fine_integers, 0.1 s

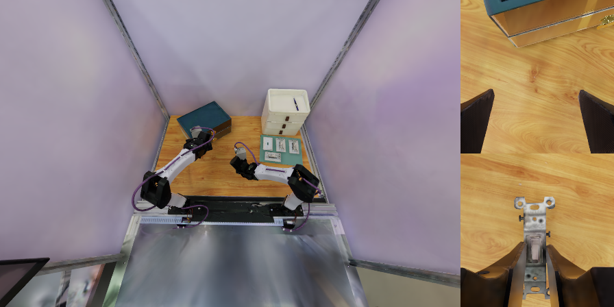R 261 -26 67, 70 16 -69, 24 -97 2, 21. L 351 230 155, 71 28 -65, 35 -94 -1, 85. Camera -158 25 954, 50 1 -86, 2 -100 0
26103,-2620,6685,-27968,-3535,-11964,2140,35101,22952,15511,-26726,-4776,-12290,8503

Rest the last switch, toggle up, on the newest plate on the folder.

28052,-4470,10306,-28064,-2774,-12283,742,35100,22952,15525,-26726,-4777,-12296,8500
